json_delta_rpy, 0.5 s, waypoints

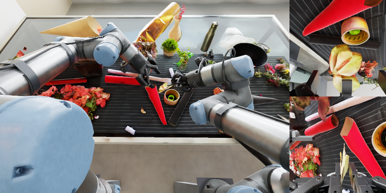R 466 -103 184, 24 66 -71, -24 -67 -70, 16. L 488 -35 189, -24 -66 -71, 94 -34 0, 88. Camera 74 9 744, 50 2 -86, 3 -100 -1

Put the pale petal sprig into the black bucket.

{"right": {"position": {"x": 80.5, "y": -140.5, "z": 110.2}, "rotation": {"roll": -31.7, "pitch": 1.4, "yaw": 7.4}, "grip": 0.04}, "left": {"position": {"x": 0.4, "y": -0.3, "z": 1.6}, "rotation": {"roll": 0.1, "pitch": -0.2, "yaw": 0.0}}}
